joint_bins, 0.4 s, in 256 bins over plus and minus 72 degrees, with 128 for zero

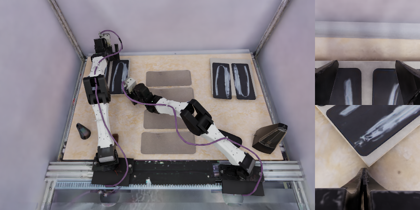R joints 56 157 123 12 0 -1, 400 285 19, 52 77 -38, 83 -56 0, 0. L joints 13 153 136 -18 5 4, 674 441 53, 80 8 -59, 10 -99 0, 90. Camera -190 39 984, 48 7 -87, 7 -100 -4

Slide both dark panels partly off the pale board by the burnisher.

128 130 127 126 128 128 0 128 130 125 131 127 128 255
